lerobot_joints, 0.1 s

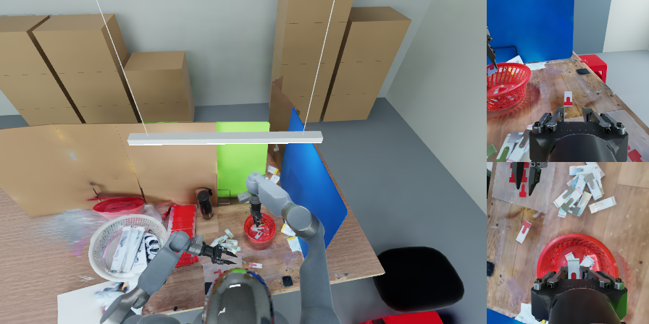R joints 32 88 -94 40 33 -6 -80, 576 -57 103, -20 -5 -98, 89 41 -20, 21. L joints 39 -49 4 -85 -17 2 72, 397 49 66, -8 -88 -48, -100 9 1, 32. Camera -73 -11 1296, 68 3 -73, 4 -100 0
{"right_j1.pos": 32.3, "right_j2.pos": 88.0, "right_j3.pos": -93.7, "right_j4.pos": 39.8, "right_j5.pos": 33.2, "right_j6.pos": -6.1, "right_j7.pos": -80.2, "right_grip.pos": 20, "left_j1.pos": 39.3, "left_j2.pos": -49.2, "left_j3.pos": 3.7, "left_j4.pos": -84.5, "left_j5.pos": -17.4, "left_j6.pos": 1.8, "left_j7.pos": 72.4, "left_grip.pos": 31}

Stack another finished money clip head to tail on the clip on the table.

{"right_j1.pos": 36.5, "right_j2.pos": 88.3, "right_j3.pos": -94.4, "right_j4.pos": 46.8, "right_j5.pos": 33.3, "right_j6.pos": -15.5, "right_j7.pos": -81.2, "right_grip.pos": 0, "left_j1.pos": 38.0, "left_j2.pos": -45.7, "left_j3.pos": 3.7, "left_j4.pos": -83.9, "left_j5.pos": -20.9, "left_j6.pos": 0.5, "left_j7.pos": 73.9, "left_grip.pos": 33}
